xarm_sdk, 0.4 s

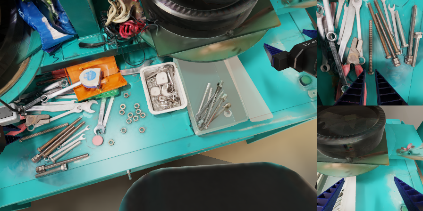R 441 -313 231, 79 22 -58, 28 -96 2, 103. L 294 397 68, 11 -29 -95, -96 -30 -2, 21. Camera 143 15 752, 28 -2 -96, -8 -100 0
right.set_servo_cartesian([441.2, -313.5, 231.2, 178.4, -54.9, 17.9])
right.set_gripper_position(850)
left.set_servo_cartesian([294.0, 396.7, 68.0, -178.7, -17.9, -73.2])
left.set_gripper_position(175)

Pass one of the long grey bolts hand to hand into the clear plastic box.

left.set_servo_cartesian([293.1, 396.6, 64.9, -179.0, -17.8, -73.3])
left.set_gripper_position(174)
